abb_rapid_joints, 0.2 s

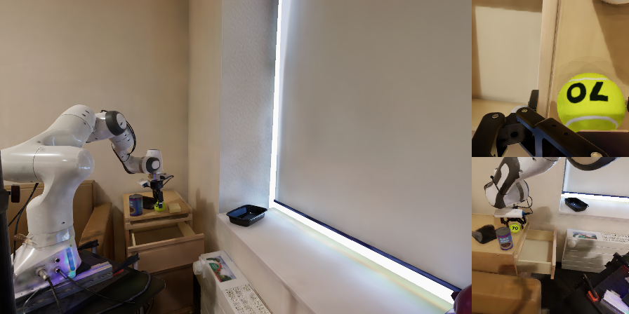R joints 33 56 -16 -80 15 134 43, 682 243 32, 2 -5 -100, 52 85 -3, 86. Camera -374 -823 518, 88 45 -12, 46 -89 2
MoveAbsJ [33.3,56.4,-16.5,-80.3,15.2,134.5,42.9], vmax, fine, tool0;
g_MoveTo 85.8;

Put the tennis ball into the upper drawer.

MoveAbsJ [31.4,60.1,-15.1,-75.1,16.2,134.2,42.2], vmax, fine, tool0;
